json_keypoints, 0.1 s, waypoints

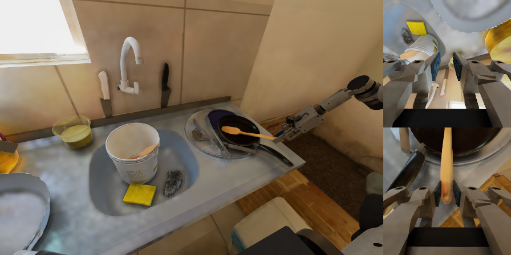R 462 -597 45, 28 33 -90, 76 -65 0, 20. L 512 237 219, 45 -29 -85, 47 88 -5, 23. Base. Head -24 39. Camera 159 -19 484, 69 -35 -63, -39 -92 8
{"right": {"points": [428.2, -637.1, 153.1, 446.5, -584.4, 45.0, 476.9, -610.2, 44.9]}, "left": {"points": [458.4, 271.7, 320.9, 522.0, 256.2, 218.0, 501.7, 218.6, 220.0]}, "base": [0.0, 0.0, 0.000], "head": [-0.419, 0.681]}

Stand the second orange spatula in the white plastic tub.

{"right": {"points": [426.9, -636.5, 179.0, 453.1, -590.4, 70.8, 468.3, -603.3, 70.9]}, "left": {"points": [458.9, 271.5, 320.3, 522.7, 256.9, 217.3, 501.8, 217.8, 219.5]}, "base": [0.0, 0.0, 0.001], "head": [-0.415, 0.679]}
